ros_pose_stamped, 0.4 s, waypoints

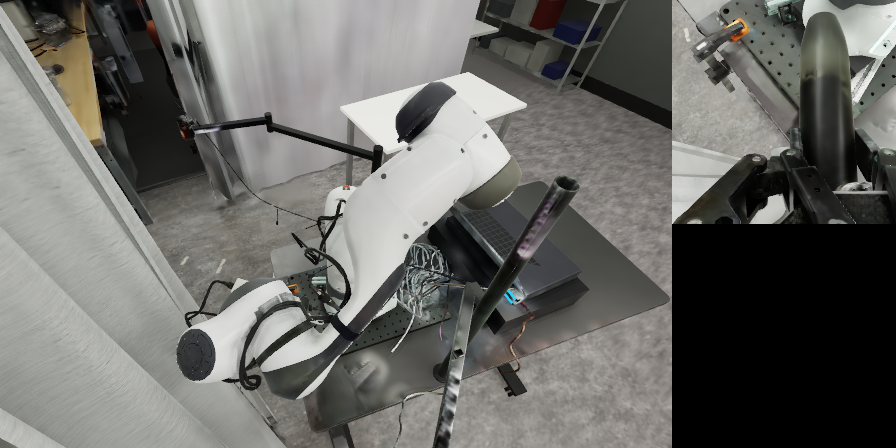R 195 123 209, -34 -37 -86, -78 63 4, 41. Camera 184 469 957, -21 -64 -74, -95 31 0
pose: {position: {x: 0.1954, y: 0.1231, z: 0.2093}, orientation: {x: 0.421, y: -0.868, z: 0.096, w: 0.245}}
gripper: {position: 0.0408}

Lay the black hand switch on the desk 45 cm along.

pose: {position: {x: 0.2069, y: 0.0771, z: 0.2543}, orientation: {x: 0.449, y: -0.867, z: 0.126, w: 0.176}}
gripper: {position: 0.0001}
